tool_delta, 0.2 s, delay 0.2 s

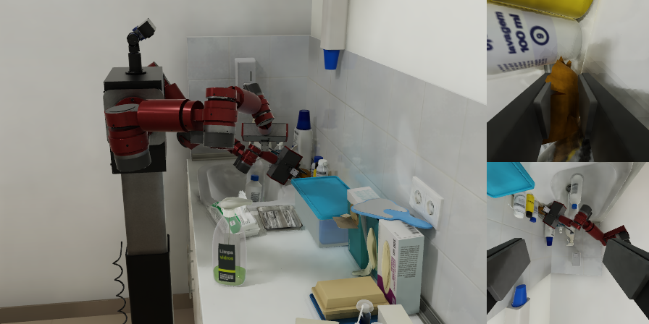R 76 524 1669, 5 50 87, -100 0 6, 78. L 256 810 2051, 76 56 34, -54 83 -16, 20. Camera 859, 0 34 94, 100 0 0

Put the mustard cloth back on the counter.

R500500500500500500499 L500494497499499497480
